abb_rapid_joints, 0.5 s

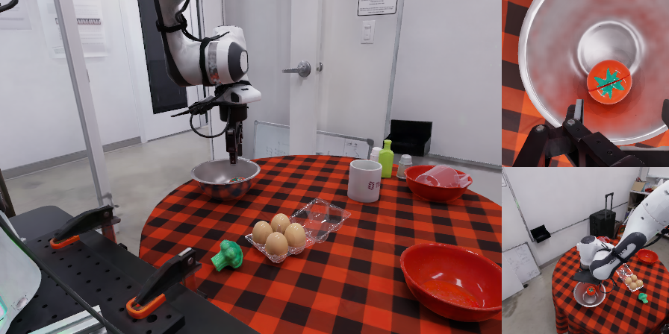R joints 4 51 12 -97 -19 146 87, 638 181 106, 1 -2 -100, 86 52 0, 76. Camera -16 -399 416, 73 59 -36, 62 -78 -3
MoveAbsJ [4.5,50.9,11.6,-96.7,-18.8,146.3,87.1], vmax, fine, tool0;
g_MoveTo 76.5;

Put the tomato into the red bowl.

MoveAbsJ [4.4,50.3,11.4,-97.7,-16.9,146.3,87.1], vmax, fine, tool0;
g_MoveTo 76.4;
